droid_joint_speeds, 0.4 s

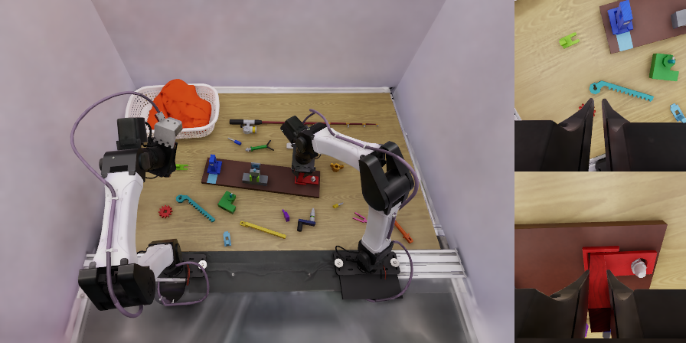R joints 33 109 77 -49 12 40, 308 -119 48, 24 -8 -97, -15 -99 4, 17. L joints 6 60 64 -57 18 23, 250 293 211, 59 -25 -77, -40 -92 0, 10. Camera -183 49 938, 49 -1 -87, -1 -100 1

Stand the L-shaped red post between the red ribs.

[0.00, -0.01, 0.00, 0.00, 0.00, 0.00, 0.87, 0.00, 0.00, 0.00, 0.00, 0.00, 0.00, 0.88]
